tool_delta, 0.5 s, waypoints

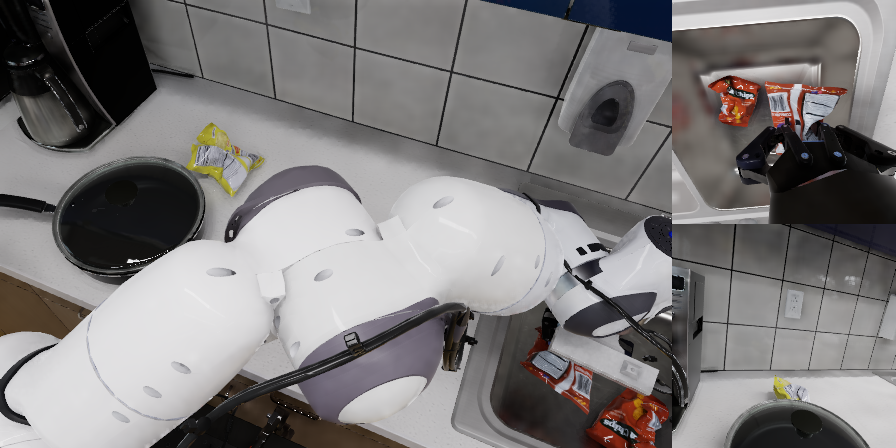R 386 859 372, -2 100 0, -89 -2 46, 41. Camera 873, 0 80 60, 100 0 0

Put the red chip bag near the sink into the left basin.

R490485577502500499501
